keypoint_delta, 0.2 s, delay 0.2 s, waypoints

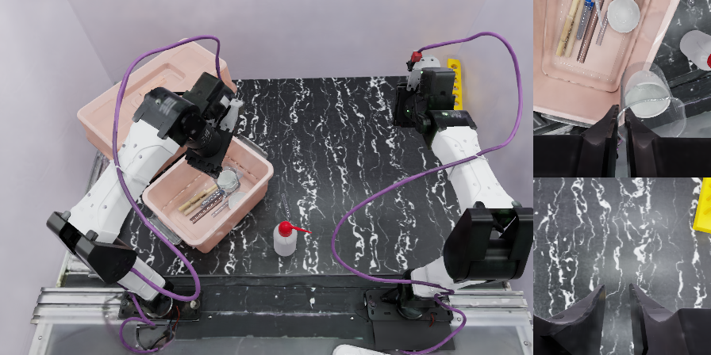R 318 716 601, 0 59 81, 100 1 0, 23. L -132 666 408, 15 94 30, 92 -2 -39, 8. Camera 941, -3 86 50, 100 3 0

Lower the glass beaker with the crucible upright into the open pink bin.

R500501500504498500495498500 L476533512497503490514503488
